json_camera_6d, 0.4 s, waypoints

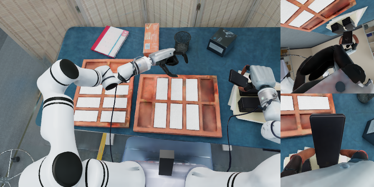R 451 -55 808, -28 10 96, 24 -96 17, 54, tips -6 85 130, -14 134 147, -18 83 83, -33 84 73, -48 86 62. L 172 -106 774, 81 58 6, 58 -81 4, 66, tips 12 82 131, 27 137 147, 33 80 94, 46 78 77, 62 74 66. Camera 889, -12 -44 -89
{"right": {"position": [0.451, -0.055, 0.808], "rotation": [-0.930, -0.273, -0.245, 0.237, -0.957, 0.167], "gripper": 0.054, "thumb": [-0.006, 0.085, 0.130], "index": [-0.014, 0.134, 0.147], "middle": [-0.018, 0.083, 0.083], "ring": [-0.033, 0.084, 0.073], "little": [-0.048, 0.086, 0.062]}, "left": {"position": [0.172, -0.106, 0.774], "rotation": [-0.074, -0.005, 0.997, 0.583, -0.812, 0.039], "gripper": 0.066, "thumb": [0.012, 0.082, 0.131], "index": [0.027, 0.137, 0.147], "middle": [0.033, 0.080, 0.094], "ring": [0.046, 0.078, 0.077], "little": [0.062, 0.074, 0.066]}}

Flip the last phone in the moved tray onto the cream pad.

{"right": {"position": [0.530, -0.052, 0.821], "rotation": [-0.990, -0.086, 0.111, 0.116, -0.946, 0.303], "gripper": 0.033, "thumb": [-0.006, 0.085, 0.130], "index": [-0.014, 0.134, 0.147], "middle": [-0.018, 0.083, 0.083], "ring": [-0.033, 0.084, 0.073], "little": [-0.048, 0.086, 0.062]}, "left": {"position": [0.171, -0.106, 0.774], "rotation": [-0.075, -0.005, 0.997, 0.583, -0.812, 0.040], "gripper": 0.072, "thumb": [0.012, 0.083, 0.131], "index": [0.027, 0.137, 0.147], "middle": [0.033, 0.080, 0.094], "ring": [0.046, 0.078, 0.077], "little": [0.062, 0.074, 0.066]}}
